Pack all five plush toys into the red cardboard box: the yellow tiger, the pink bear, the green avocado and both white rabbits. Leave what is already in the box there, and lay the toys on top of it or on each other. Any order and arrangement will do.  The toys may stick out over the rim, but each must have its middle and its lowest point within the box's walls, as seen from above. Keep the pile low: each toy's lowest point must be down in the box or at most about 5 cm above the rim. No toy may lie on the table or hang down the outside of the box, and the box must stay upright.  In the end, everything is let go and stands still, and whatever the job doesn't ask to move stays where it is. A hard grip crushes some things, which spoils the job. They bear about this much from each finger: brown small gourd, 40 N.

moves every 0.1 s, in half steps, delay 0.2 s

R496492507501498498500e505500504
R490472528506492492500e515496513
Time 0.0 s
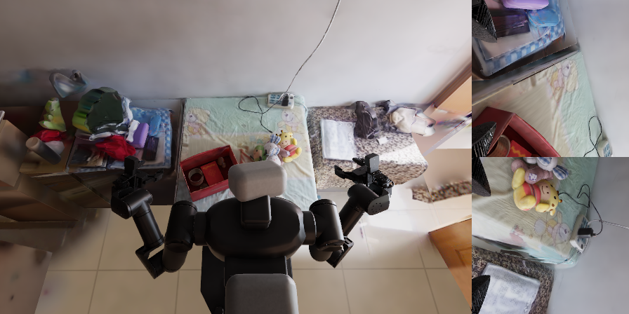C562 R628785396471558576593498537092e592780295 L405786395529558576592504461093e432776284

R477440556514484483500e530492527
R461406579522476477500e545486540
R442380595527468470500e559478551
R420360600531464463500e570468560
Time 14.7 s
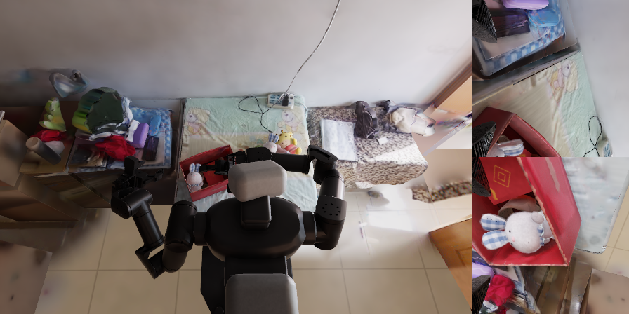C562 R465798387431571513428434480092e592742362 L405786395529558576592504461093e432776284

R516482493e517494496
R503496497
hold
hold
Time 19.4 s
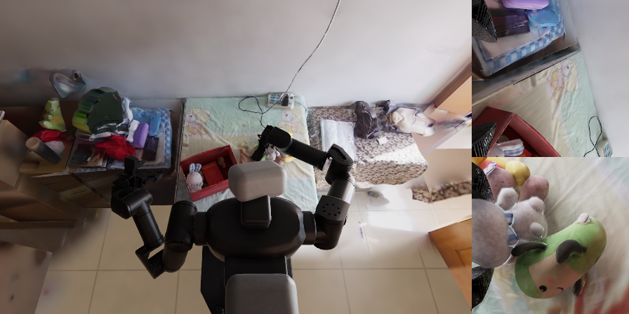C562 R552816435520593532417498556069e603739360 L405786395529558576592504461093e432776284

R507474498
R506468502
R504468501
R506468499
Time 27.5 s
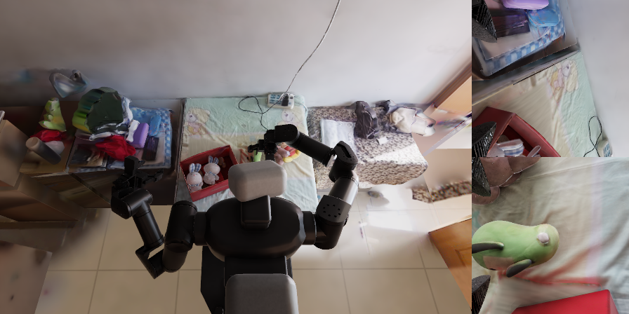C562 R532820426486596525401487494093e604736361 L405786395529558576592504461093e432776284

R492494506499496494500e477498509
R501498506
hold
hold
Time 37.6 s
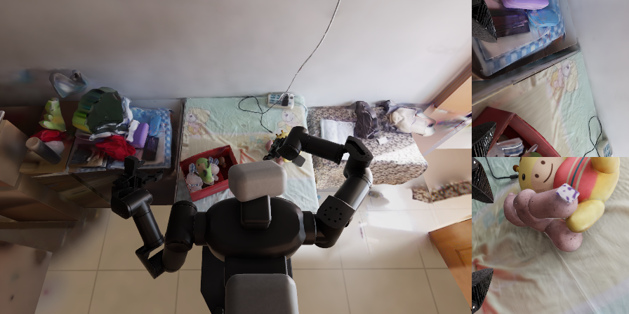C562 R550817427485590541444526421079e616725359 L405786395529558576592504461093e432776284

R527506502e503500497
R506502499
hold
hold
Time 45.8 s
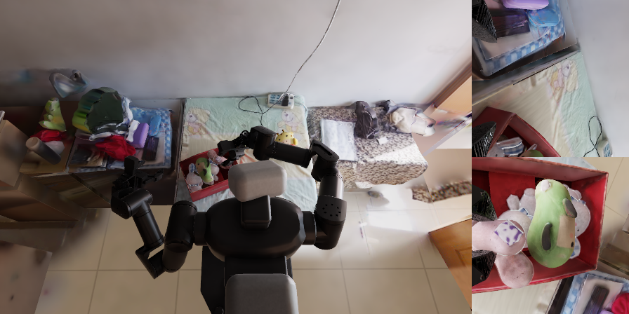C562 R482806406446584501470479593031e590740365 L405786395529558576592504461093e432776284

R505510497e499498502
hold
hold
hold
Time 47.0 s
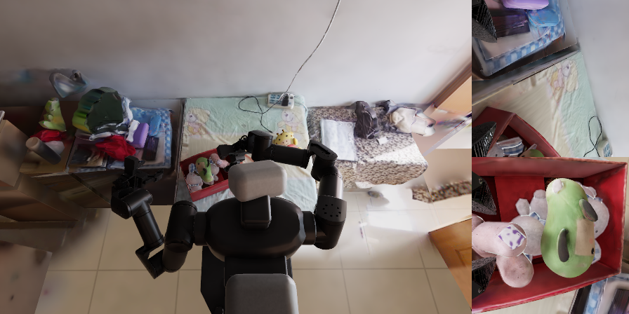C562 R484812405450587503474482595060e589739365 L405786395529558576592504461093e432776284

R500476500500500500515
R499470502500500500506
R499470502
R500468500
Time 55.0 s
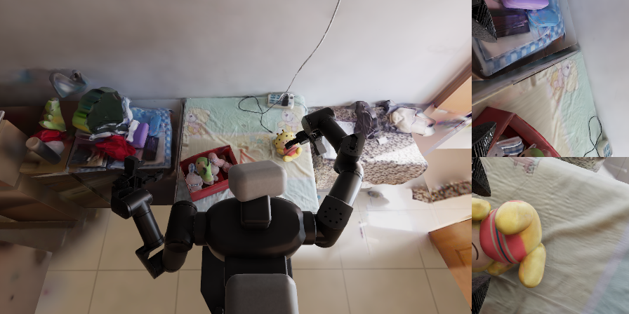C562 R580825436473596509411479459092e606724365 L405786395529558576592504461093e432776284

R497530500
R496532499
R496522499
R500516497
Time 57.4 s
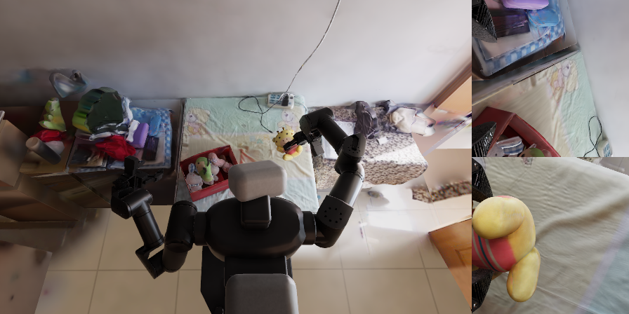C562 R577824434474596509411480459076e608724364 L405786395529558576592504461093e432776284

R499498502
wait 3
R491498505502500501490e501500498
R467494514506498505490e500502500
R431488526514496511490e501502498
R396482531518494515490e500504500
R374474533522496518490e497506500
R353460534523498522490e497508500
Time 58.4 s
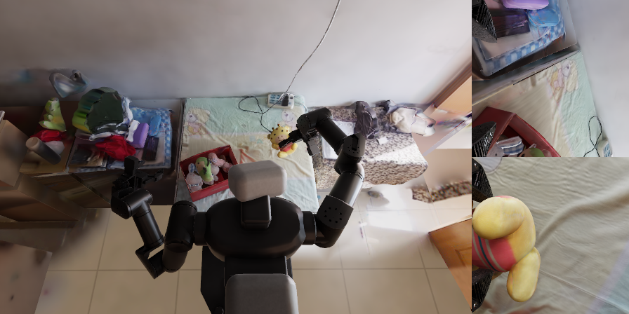C562 R567821439469594515413478456076e608724364 L405786395529558576592504461093e432776284

R335442527524502528490e496508499
R331428519520508532490e497508500
R338420504514514533490e494508501
R352416494507522532490e494510501
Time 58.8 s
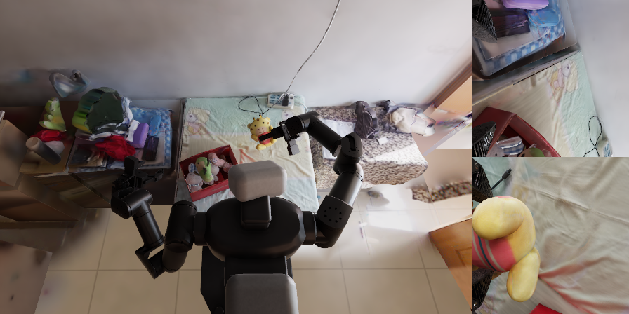C562 R537811447453582532416471453076e607725364 L405786395529558576592504461093e432776284

R366420477499526530490e493510499
R388430462488528527490e493510499
R410444446479530522490e494510501
R431462435470530517490e494510501
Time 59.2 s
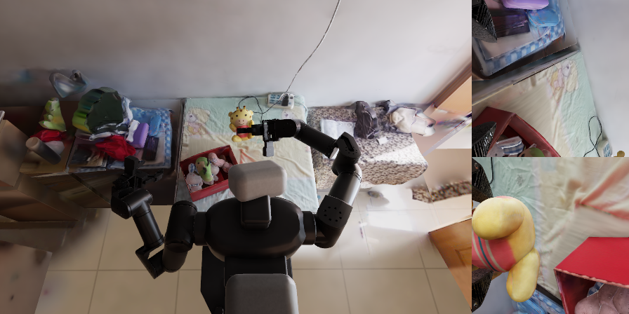C562 R508793446444570545417454468076e606727364 L405786395529558576592504461093e432776284

R448480418464528512490e496510499
R464496408461526507490e496508499
R475506396459520500490e496508499
R486514395460514495490e496508499
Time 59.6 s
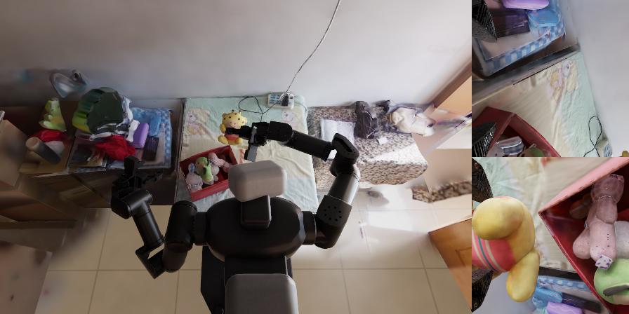C562 R497786435446572544419442497076e605728364 L405786395529558576592504461093e432776284

R492514400463510495490e496506499
R499512413468508494490e498506499
R501508433477504494490e497504500
R500506459485502496490e497502500
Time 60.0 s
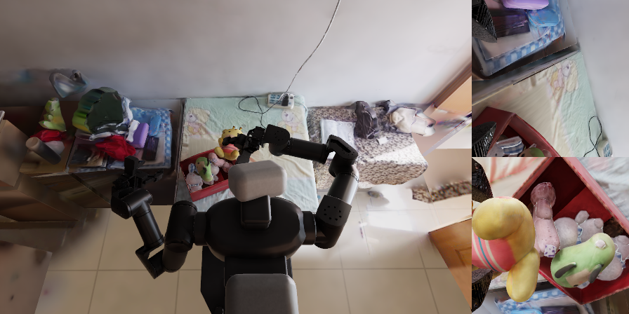C562 R494789413454585525419448526076e604730364 L405786395529558576592504461093e432776284

R498502483e500502500
R498500493
R499500494
R498502496
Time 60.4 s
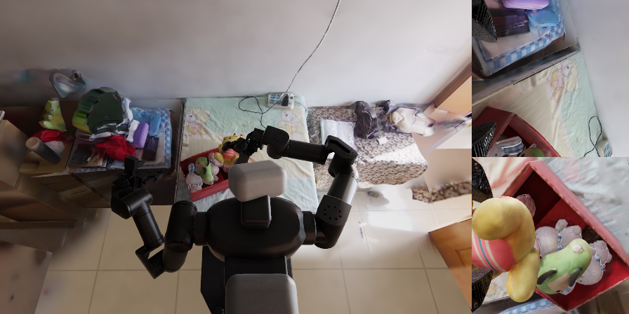C562 R494790406456588518418452532076e604730364 L405786395529558576592504461093e432776284

R500502497
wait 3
R484514494499502502490e487516500
R444542483497510503490e454548499
R413562467495516506490e430572494
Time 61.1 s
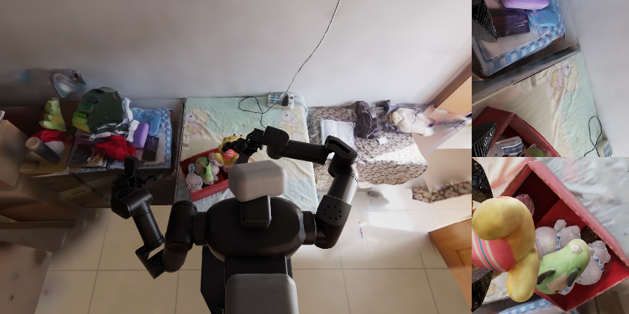C562 R494790405456588518418452533076e602732364 L405786395529558576592504461093e432776284

R422552459495510506490e440562491
R465526476497504503490e472530493
R493506496
hold
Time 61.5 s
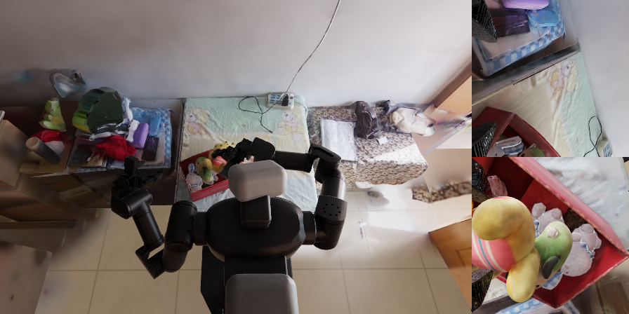C562 R480799400455587520423451540076e593741363 L405786395529558576592504461093e432776284

hold
hold
hold
R499500502502500501517
R500498500500500500517
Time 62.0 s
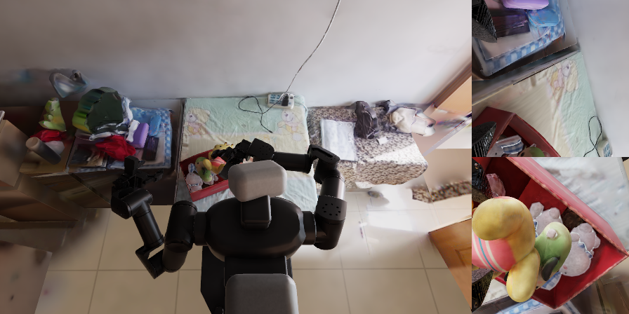C562 R480800400455587520423451541076e592742363 L405786395529558576592504461093e432776284

R507490498500500500515
R512478495500500500508
R515474494
R515474494
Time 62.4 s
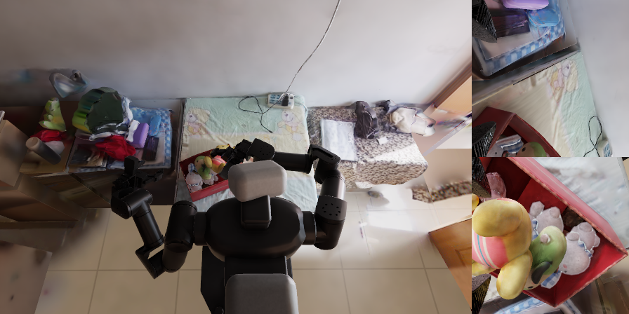C562 R481798400454587520423450541091e593742363 L405786395529558576592504461093e432776284

R512480495
R512480495
R514476493
R515474494
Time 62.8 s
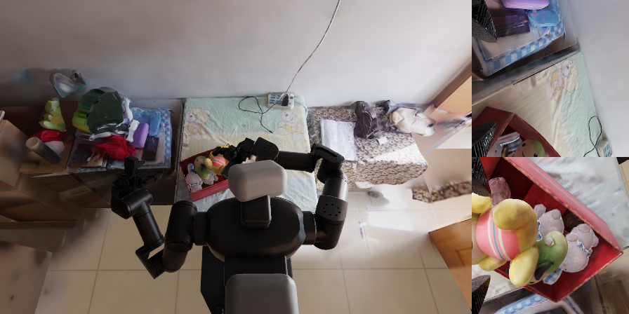C562 R483794399454587521423450541092e595740363 L405786395529558576592504461093e432776284

R510484498
R506494499
hold
hold
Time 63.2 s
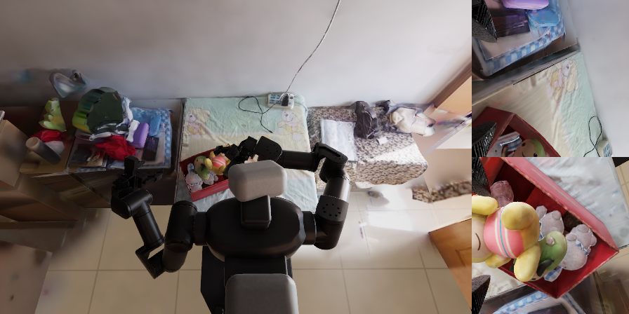C562 R485790398454587521423450541092e597739363 L405786395529558576592504461093e432776284

hold
R499484502505492497500e501488506
R495446506520476491500e499456520
R495408512540458483500e499422533
R503390515552450475500e498400534
R513402516549456473500e497404526
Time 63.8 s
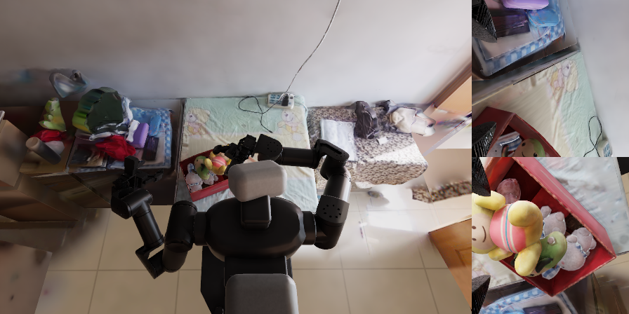C562 R485783398456587523417451526092e598733365 L405786395529558576592504461093e432776284

R511434512532472480500e497432516
R505472507515490492500e498470506
R500496503
hold
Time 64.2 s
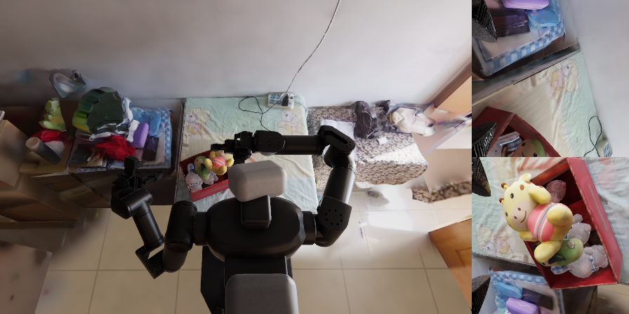C562 R487766400461585536408462491092e597718370 L405786395529558576592504461093e432776284

hold
hold
R498510496493504505500e504512495
R495532488479518519500e516544487
R497560482462534533500e530582470
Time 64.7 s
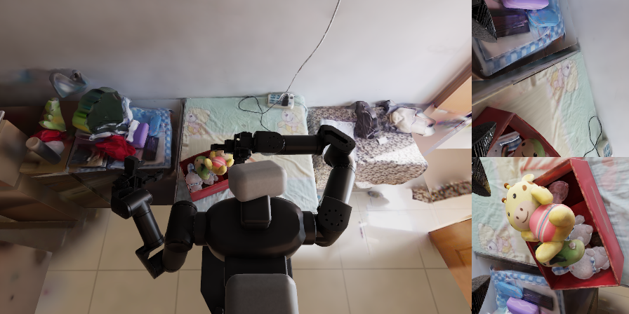C562 R486766400461585537408462490092e598719369 L405786395529558576592504461093e432776284

R506584477451544540500e540604452
R521592481452550536500e540602442
R528586485460546526500e534584443
R523560485473530517500e522554458
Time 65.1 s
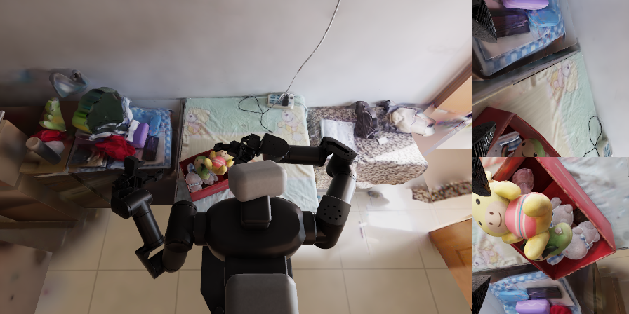C562 R486776399451582528419445520092e602731364 L405786395529558576592504461093e432776284

R510528490489512507500e511522481
R501506496
hold
hold
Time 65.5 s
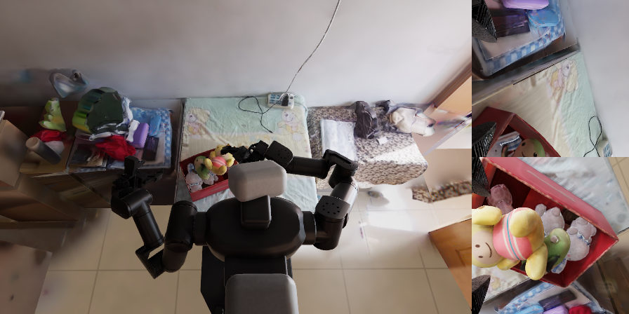C562 R490788397446581524434442548092e607742356 L405786395529558576592504461093e432776284

hold
R493510502
R488520505
R485526506
R489518504
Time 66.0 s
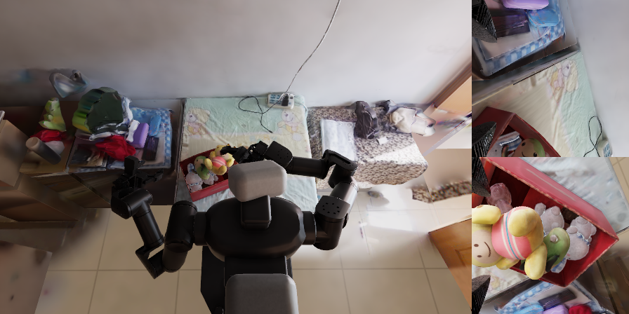C562 R489789397446580524435441548092e606743356 L405786395529558576592504461093e432776284

R487518503
R485522506
R483526504
R483526504
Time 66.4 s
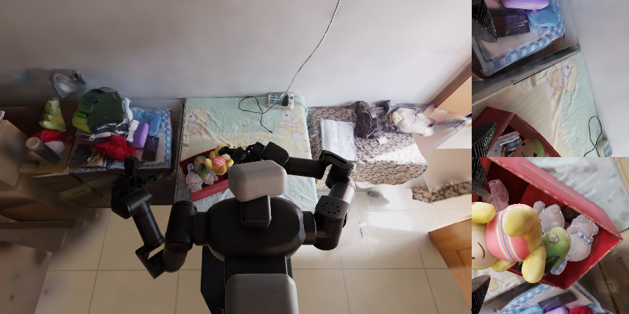C562 R487792398446580524435441548092e604744357 L405786395529558576592504461093e432776284

R486522504
R486522504
R485524506
R483526504
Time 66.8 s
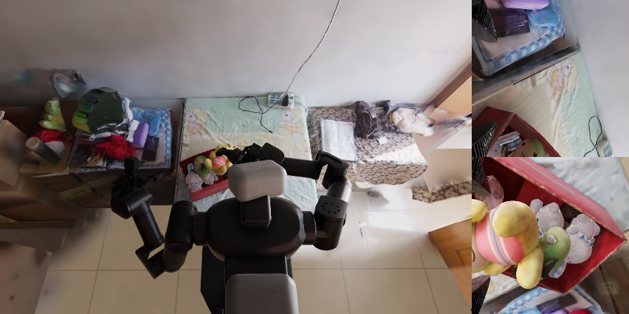C562 R484798400446580524435442548092e601746357 L405786395529558576592504461093e432776284

R485524506
R486522504
R492512501
R494508501
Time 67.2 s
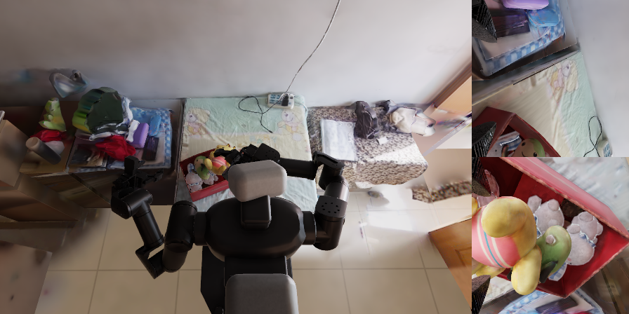C562 R481802401446580524435442548092e598747358 L405786395529558576592504461093e432776284

R493508502
R494506501500498500460
R498504499500498500460
R500502500500500500460
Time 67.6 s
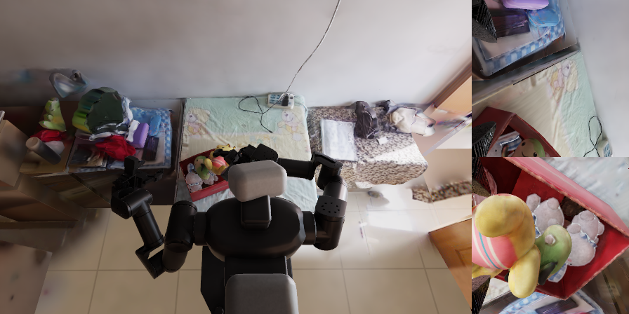C562 R479804401446581524435442548090e596748358 L405786395529558576592504461093e432776284

R500502500500500500460
R500502500500500500460
R500500500500500500460
R500488500
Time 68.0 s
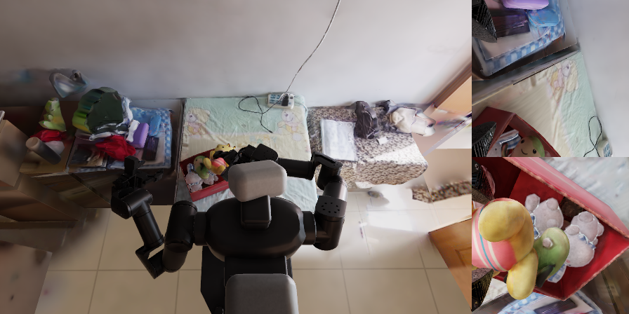C562 R479804401446581524434442548075e596748358 L405786395529558576592504461093e432776284

R500476500
R499468502
R499466502
R499466502
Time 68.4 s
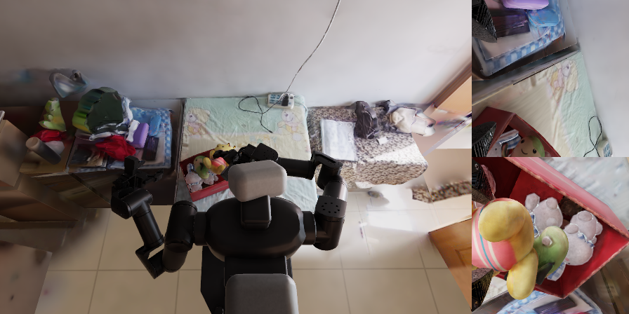C562 R479802401446581524434442548075e596747358 L405786395529558576592504461093e432776284

R499466502
R500480500
R500492500
hold
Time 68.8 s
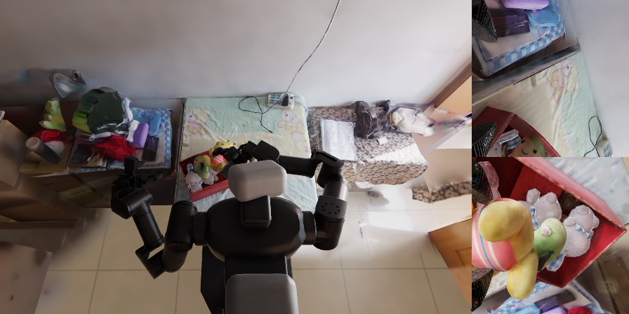C562 R479796401446581524434442548075e596745359 L405786395529558576592504461093e432776284

hold
R503498500506494499490
R503498500513488500490
R503498500517486498490
R503500497517486498490
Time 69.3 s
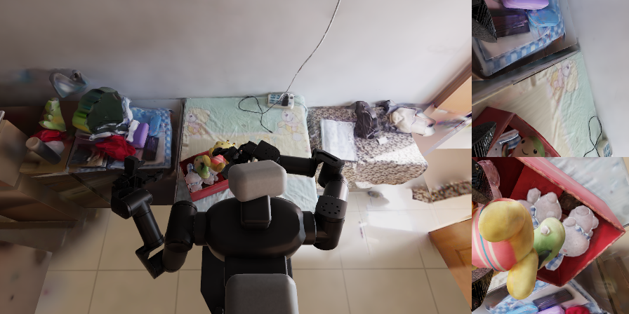C562 R479796401445580525433440544075e597745359 L405786395529558576592504461093e432776284

R501498498517484498490
R504498498515484497490
R504496501517486498490
R503498500517486498490
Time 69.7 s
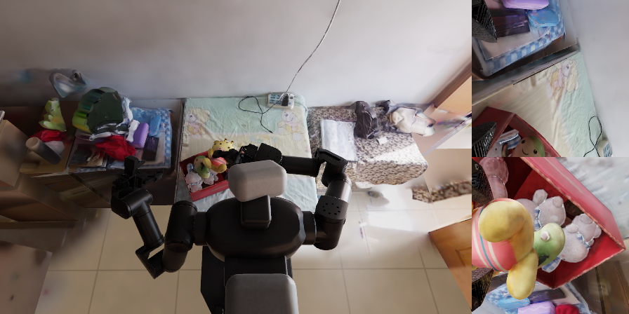C562 R480796401443577528428437529075e600743359 L405786395529558576592504461093e432776284

R503500497517486498490
R504498498517486498490
R504498498516486500490
R503498500516484500490
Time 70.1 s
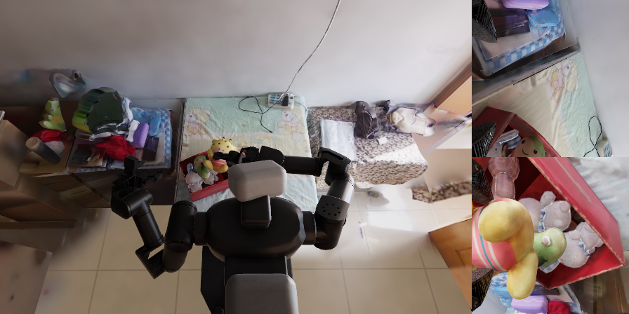C562 R480795400441574531425435514075e603741359 L405786395529558576592504461093e432776284

R504500498515484497490
R504500501517486498490
R503500500517486498490
R503500497515486497490
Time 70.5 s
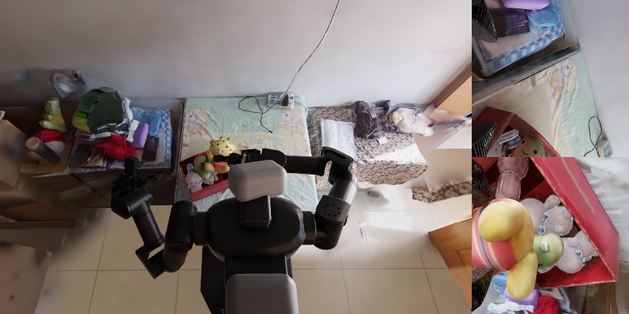C562 R481795400438571533424435497075e605739359 L405786395529558576592504461093e432776284

R500500497517486498490
R500502497517486498490
R501504496516486500490
R500502497516486500490
